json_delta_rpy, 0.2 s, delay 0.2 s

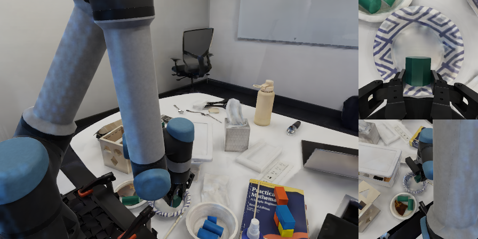R 369 -41 60, 1 13 -99, 99 -12 0, 36. Camera -28 -458 641, 64 63 -44, 69 -72 -3

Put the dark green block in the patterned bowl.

{"arm": {"position": {"x": -0.1, "y": 0.2, "z": -4.4}, "rotation": {"roll": -0.6, "pitch": 0.2, "yaw": 0.0}, "grip": 0.28}}
